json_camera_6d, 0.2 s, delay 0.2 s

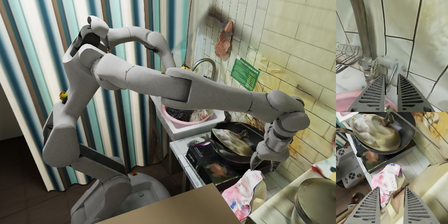R 369 220 945, 3 65 76, 99 7 -10, 65. L 322 -129 1660, 62 5 79, 71 40 -58, 31. Base. Camera 1021, 0 -83 -56
{"right": {"position": [0.369, 0.220, 0.945], "rotation": [0.121, -0.756, 0.644, 0.992, 0.072, -0.102], "gripper": 0.065}, "left": {"position": [0.322, -0.129, 1.660], "rotation": [0.340, -0.915, -0.215, 0.709, 0.400, -0.581], "gripper": 0.031}, "base": [0.000, 0.000, 0.000]}

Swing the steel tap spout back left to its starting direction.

{"right": {"position": [0.369, 0.220, 0.945], "rotation": [0.120, -0.757, 0.642, 0.992, 0.072, -0.101], "gripper": 0.066}, "left": {"position": [0.298, -0.132, 1.630], "rotation": [0.339, -0.916, -0.214, 0.711, 0.398, -0.580], "gripper": 0.032}, "base": [0.000, 0.000, 0.000]}
